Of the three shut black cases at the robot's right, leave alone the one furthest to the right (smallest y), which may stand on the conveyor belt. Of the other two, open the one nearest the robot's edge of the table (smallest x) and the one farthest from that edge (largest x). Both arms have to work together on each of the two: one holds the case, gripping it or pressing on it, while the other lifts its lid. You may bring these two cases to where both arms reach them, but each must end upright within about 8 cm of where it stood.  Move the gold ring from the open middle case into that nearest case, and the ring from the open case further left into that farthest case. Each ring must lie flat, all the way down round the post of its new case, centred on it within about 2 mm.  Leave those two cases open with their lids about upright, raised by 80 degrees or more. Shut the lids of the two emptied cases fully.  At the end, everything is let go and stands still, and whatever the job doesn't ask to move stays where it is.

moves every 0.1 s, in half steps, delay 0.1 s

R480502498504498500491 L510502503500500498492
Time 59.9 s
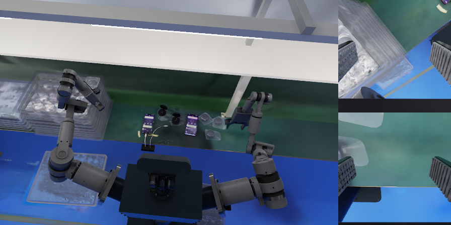C558 R618789396498600495600501493082e625758349 L415731402501598522570515430082e382714391

R460502497506498499492 L524506504500502498492
R423508493512496499495 L555508509502504496494e498488502
R397512489516494501500 L580512517503506494500e504486504
R386514486516492501500 L601514525505506492500
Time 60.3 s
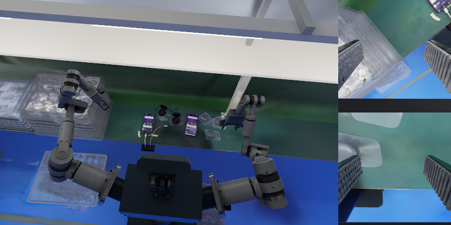C558 R606790395500600502600500495072e619761347 L423732404505597524569514429072e384714391

R387512488518494498500 L629518527505508488500
R413508491514496499500e466516481 L637520528505508488500
R443506493508496501500e491506491 L633520529507508487500
R478502500 L637520528507508487500
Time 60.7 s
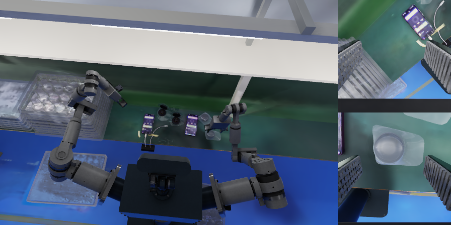C558 R585793392500599512600500499072e608766342 L449734411516595529568511427072e396716393

R496498502 L635518527505508488500
L637520526505508488500
L635520527507508487500
Re521494506 L612518520505506490500
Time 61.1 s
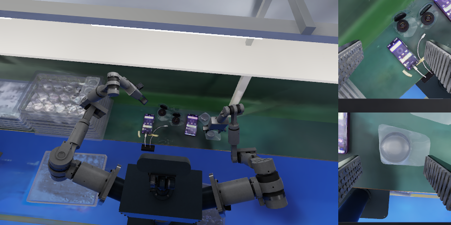C558 R583793392500599513600500500072e608766342 L478737419528590533565507425072e409718393

Re525494508 L594518516503506492500
L561514509502504496500
L536512501
L518508496
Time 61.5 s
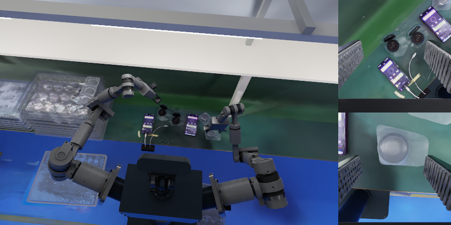C558 R584793392500599513600500499072e610766342 L494739423533588535564506423072e417720393

L507506493
L504506496
L504506496
L503504494
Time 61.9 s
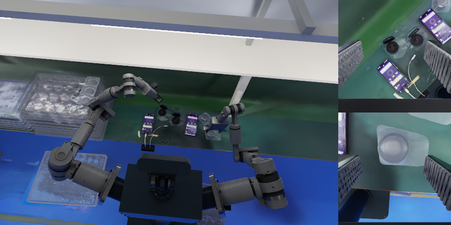C558 R584793392500599513600500499072e610766342 L496739423534588535564506423072e418719393

L504504496
hold
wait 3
R500524502502500500500
R500546504506500499500
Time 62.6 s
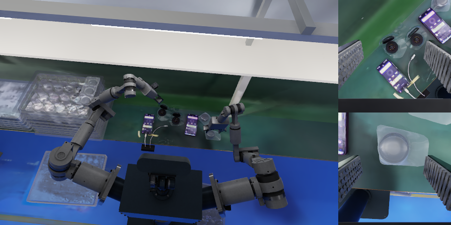C558 R584794394500599516600500499072e611767340 L496739423533588535564506423072e418720393

R504560502506500499500
R502568504508500499500
R500558504506500499500e526520456
R500550502504498500500e527514466
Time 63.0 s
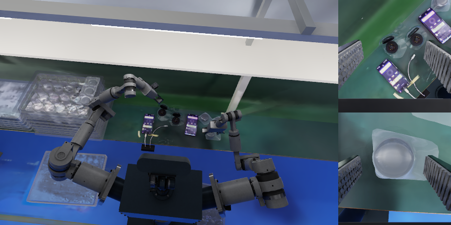C558 R584807394500598520600500499072e614772332 L496739423533588535564506423072e418720393

R504528502
R502510496
R502502500500500500472
R500502500500500500472
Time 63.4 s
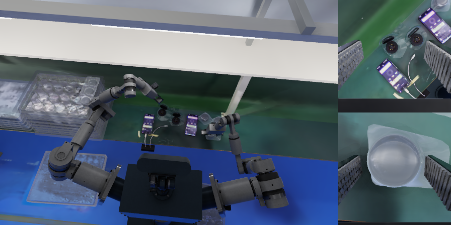C558 R584811395500598522600500500068e616773329 L496739423533588535564506423072e418720393

R500500500500500500479e514496503
R500500500500500500489e514496503
R502500500500500500489
R500500500500500500489
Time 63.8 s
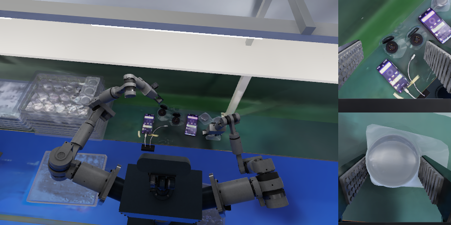C558 R584811395500598522600500500056e617773329 L496739423533588535564506423072e418720393

hold
hold
R499476510 L508506495502502496500
R496450522 L517514490503504494500
R475438532499482516490 L536534479507506487500
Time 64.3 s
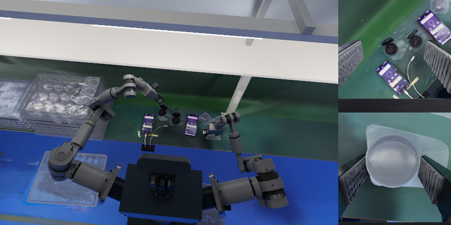C558 R584808396500598521600500500056e617771332 L497739423535587535563506423072e418722392

R457436532495464531490 L554548469510508481500
R452438528493460535490 L569568458512510475500
R444440527493456537490 L580578451514512471500
R456456520494466527490e514466543 L578584449514512471500
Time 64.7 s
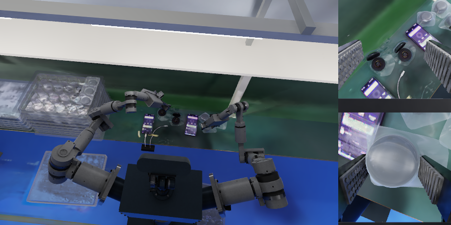C558 R574795401474596513594522526056e618765342 L511749417551575541559503419072e415737384

R467464517496476520490e511472535 L582586445514514471500
R487482507497486510490 L579588443514514473500
R498494504 L580586445514512471500
L582584447513512469500
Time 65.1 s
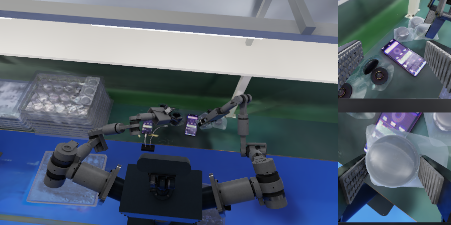C558 R568790404461592505586534539056e619761348 L529765406572555542550501414072e410759365

L582582449515514469500
L583582467508510479500e516540426
L583574489503504490500e547518462
L571542506504502496500
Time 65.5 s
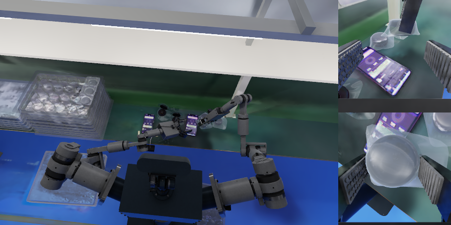C558 R568789404461592505585534539056e619760348 L547783398584537540543500410072e410772346

L548526516
L527508510
L508500503e503494512
Le495494510
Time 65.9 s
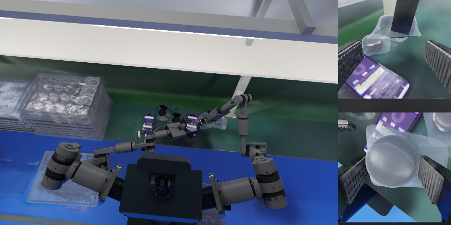C558 R568789404461592505585534539056e619760348 L556787400584536540543500410072e418773345

hold
hold
hold
L516506503
L531510505
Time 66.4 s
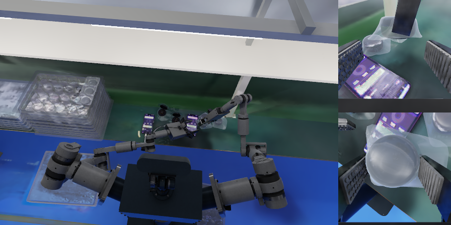C558 R568789404461592505585534539056e619760348 L557787401584536540543500410072e418772346

L541514511
L548516516e540482523
L544514516e534480527
L535510515
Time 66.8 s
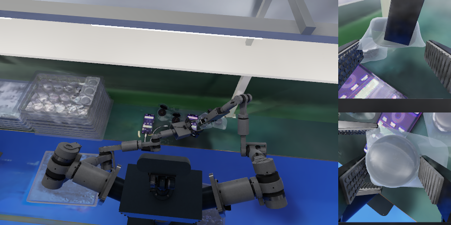C558 R568789404461592505585534539056e619760348 L566790404584535540543500410072e426770348

L519506508500500500472
L508500501500500500472
L502500500500500500479e495492514
Le493494515
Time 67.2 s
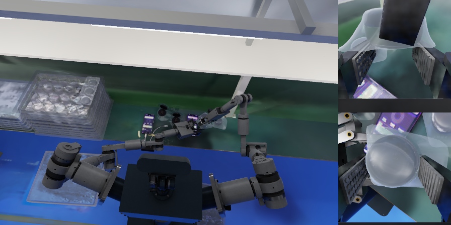C558 R569789405461592506586534539056e619760348 L568793405584536541544500410038e429768349

R498500498500500500514 L500500502502502500505
hold
R500500500500500500496
R500500500500500500490
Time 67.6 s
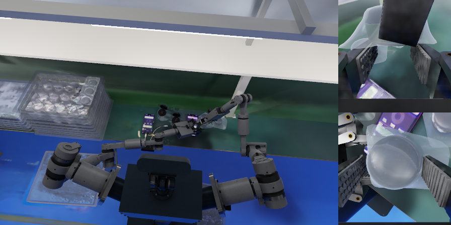C558 R568789404461592505586534539064e619760348 L569793405584536540543500410041e429768351

R500500500500500500491
hold
hold
R500500500500500500487 L500500500500500500524
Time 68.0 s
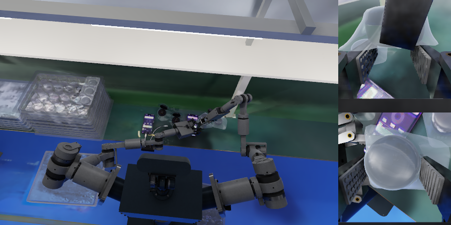C558 R568789404461592505586534539057e619760348 L569792405584535540543500410041e429768351

R500500500500500500487 L500500500500500500524
R500502500500500500488 L502490500500500500518
L504480502500500500505e499482530
L504486502e497482530
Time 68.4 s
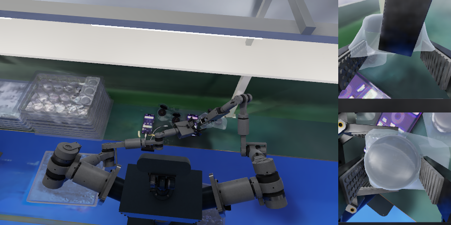C558 R568789404461592505586534539056e619760348 L570790405585535540543499410064e429767352

hold
L500500500500500500479
L500500500500500500479
L500502500500500500485e497492512
